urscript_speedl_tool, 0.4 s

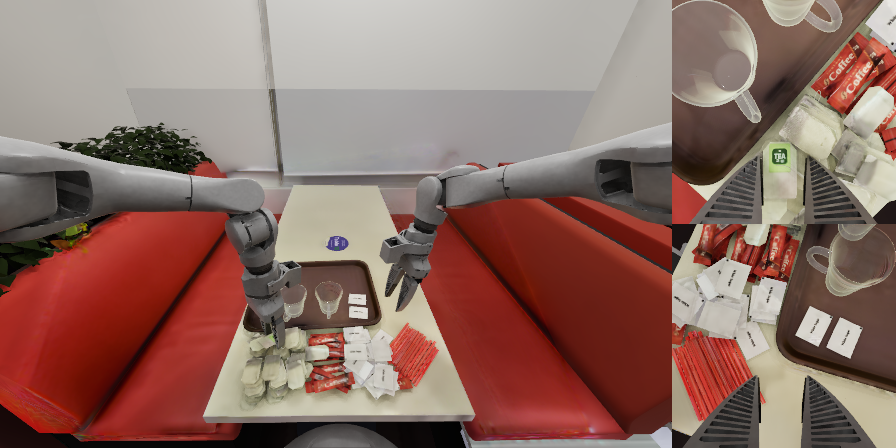R 173 550 512, -20 98 -7, -34 0 94, 50. L -162 588 417, 0 100 0, 71 0 -71, 48. Base. Camera 637, 0 50 87, 100 -1 0

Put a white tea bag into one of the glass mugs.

speedl(in_tool([0.000, 0.000, 0.000, 0.00, 0.00, 0.00]), a=5) # right
rq_move(147) # right
speedl(in_tool([0.002, 0.000, 0.000, 0.00, 0.01, 0.01]), a=5) # left
rq_move(172) # left
set_base([0.000, 0.000, 0.000])
